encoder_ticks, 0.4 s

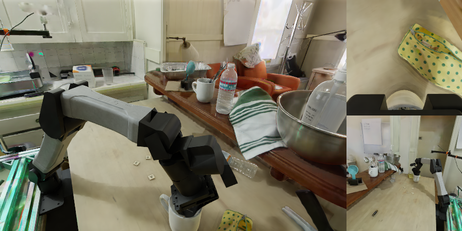R joints -52 126 118 -57 -11 -23, 317 -378 60, 40 -20 -89, -44 -90 0, 15. Camera 125 -590 488, 48 74 -47, 85 -53 3
1458,3487,3394,1398,1919,1783,15

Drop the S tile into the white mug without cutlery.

1457,3470,3387,1397,1913,1774,9
